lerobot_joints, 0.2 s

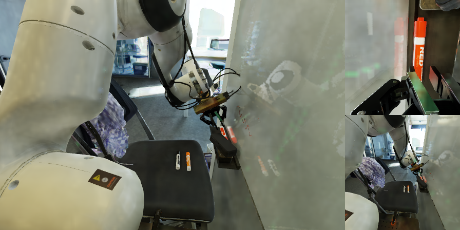R joints -3 32 -18 -105 -33 143 3, 626 -303 163, 3 -50 -86, -7 86 -51, 24. Camera -119 -180 583, 88 13 -45, 15 -99 1
{"j1.pos": -3.5, "j2.pos": 32.0, "j3.pos": -17.8, "j4.pos": -104.8, "j5.pos": -33.3, "j6.pos": 143.0, "j7.pos": 3.3, "grip.pos": 28}

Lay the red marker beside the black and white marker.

{"j1.pos": -3.8, "j2.pos": 32.9, "j3.pos": -17.8, "j4.pos": -104.4, "j5.pos": -33.1, "j6.pos": 143.6, "j7.pos": 3.4, "grip.pos": 29}
